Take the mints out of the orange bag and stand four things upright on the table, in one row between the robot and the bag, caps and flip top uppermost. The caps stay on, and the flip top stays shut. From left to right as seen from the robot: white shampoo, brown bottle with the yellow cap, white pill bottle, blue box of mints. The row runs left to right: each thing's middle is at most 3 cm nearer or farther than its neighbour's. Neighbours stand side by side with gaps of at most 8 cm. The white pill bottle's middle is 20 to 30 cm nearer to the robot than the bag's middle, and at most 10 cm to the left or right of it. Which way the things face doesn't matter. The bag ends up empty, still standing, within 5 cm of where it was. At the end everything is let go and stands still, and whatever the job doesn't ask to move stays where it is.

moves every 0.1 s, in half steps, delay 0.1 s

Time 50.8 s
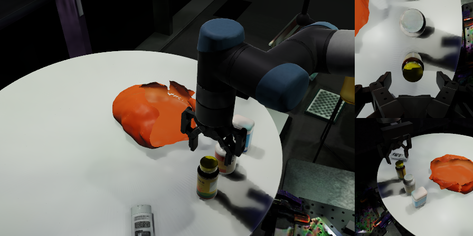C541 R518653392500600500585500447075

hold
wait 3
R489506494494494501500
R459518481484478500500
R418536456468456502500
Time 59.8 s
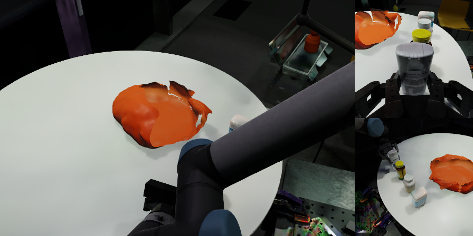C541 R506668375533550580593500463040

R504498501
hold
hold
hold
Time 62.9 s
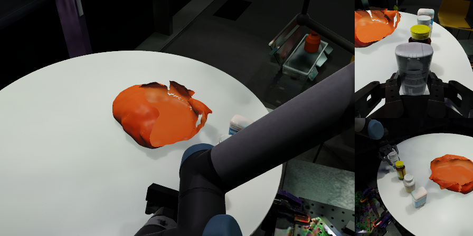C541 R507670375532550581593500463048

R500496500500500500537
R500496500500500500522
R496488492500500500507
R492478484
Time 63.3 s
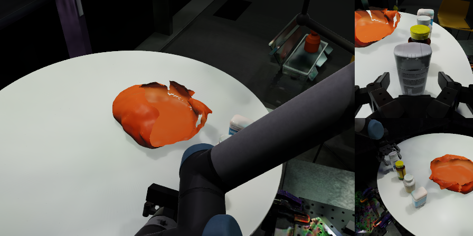C541 R507670375533549581593499463082

R489472476
R487468472
R486464469
R485464468
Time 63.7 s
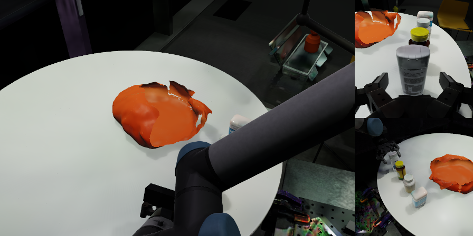C541 R506667372533549581593499463085

R486464466
R488470473
R488470473
R488470473
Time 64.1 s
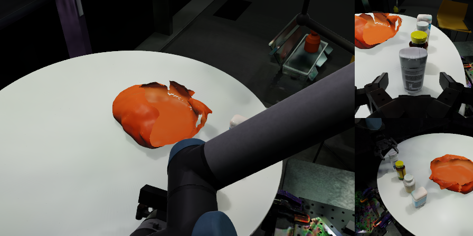C541 R505663369533549581593499463085

R487468472
R486466469
R486464469
R486464466
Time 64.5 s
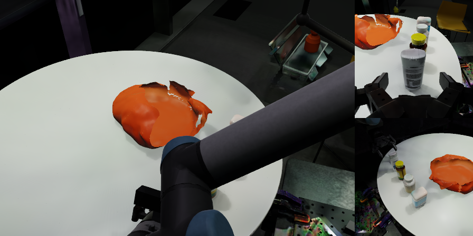C541 R503659365533549581593499463085

R486464466
R488472473
R492480481
R496488489
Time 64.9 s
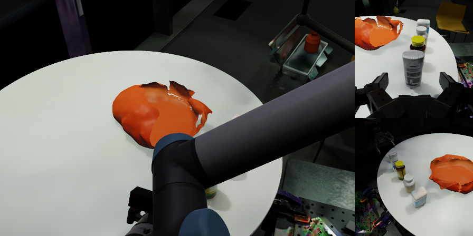C541 R502656362533549581593499463085

R497492495
R498496496
hold
hold
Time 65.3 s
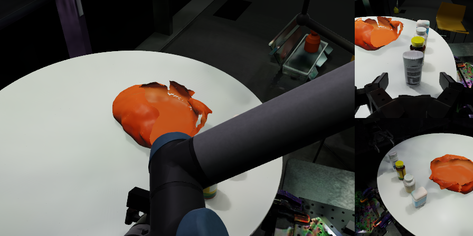C541 R501655361533549581593499463085

hold
hold
hold
hold
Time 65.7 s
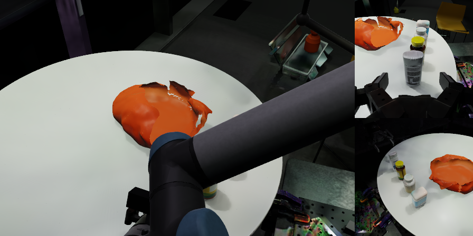C541 R501655361532549581593500463085

hold
hold
hold
hold
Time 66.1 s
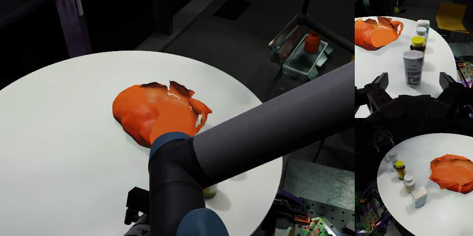C541 R501655361532550581593500463085

hold
hold
hold
hold
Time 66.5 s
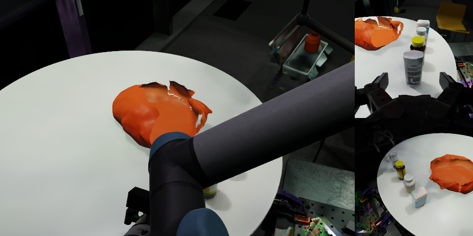C541 R501655361532550581593500463085

done
